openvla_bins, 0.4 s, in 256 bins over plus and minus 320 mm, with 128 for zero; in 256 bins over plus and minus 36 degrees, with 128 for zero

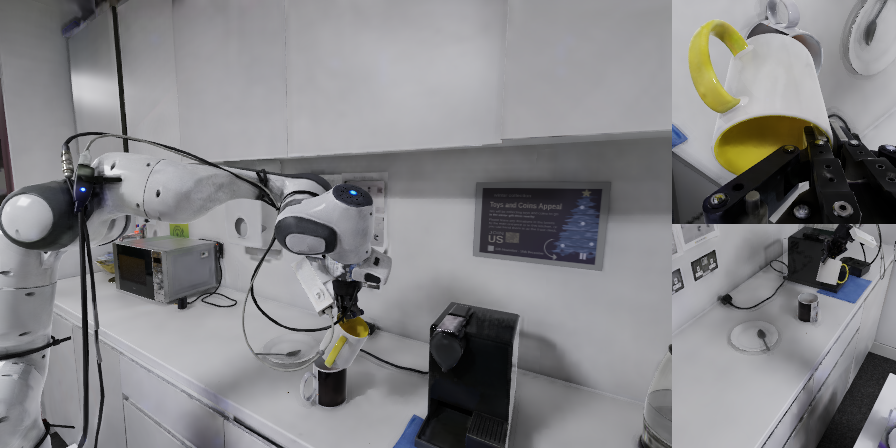R 16 216 772, -4 79 61, -45 -56 69, 8. Camera 559, 0 -99 -12

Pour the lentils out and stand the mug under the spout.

130 140 120 107 114 78 0
